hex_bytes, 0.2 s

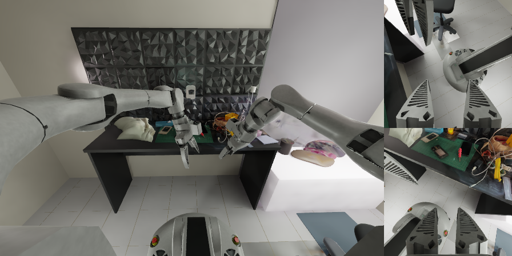R 188 463 574, -21 90 37, 87 0 49, 65. L 3 471 551, 26 96 -13, -43 0 -90, 119. Base. Camera 553, 0 46 89, 100 0 0

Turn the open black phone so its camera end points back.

80080080080080080075380080080080080080002A87D81D800
